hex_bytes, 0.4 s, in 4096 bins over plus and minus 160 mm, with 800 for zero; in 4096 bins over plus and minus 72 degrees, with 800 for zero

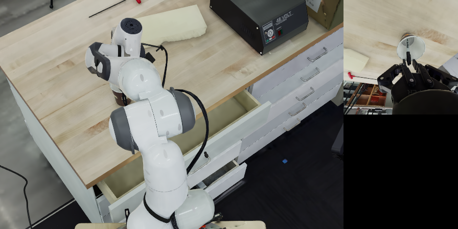R -215 1472 1174, -25 95 19, -59 0 -81, 29. Camera 1777, 0 83 56, 100 0 0

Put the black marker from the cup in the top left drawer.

7EE7EF8088037FD800FFE
